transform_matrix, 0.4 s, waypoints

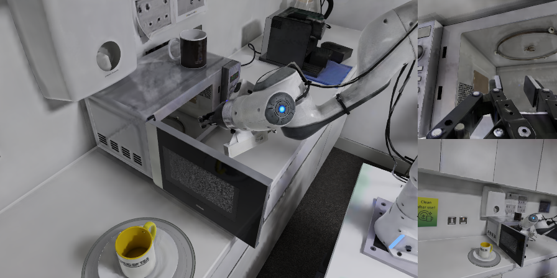R 627 159 176, 73 -35 -59, 41 91 -2, 34. Camera 230 820 745, 39 -66 -65, -85 -52 2
matrix: -0.540 0.414 0.733 0.627 0.228 0.910 -0.347 0.159 -0.810 -0.020 -0.585 0.176; gripper: 0.034

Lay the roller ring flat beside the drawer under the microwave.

matrix: -0.484 0.486 0.728 0.685 0.268 0.874 -0.405 0.142 -0.833 -0.001 -0.553 0.124
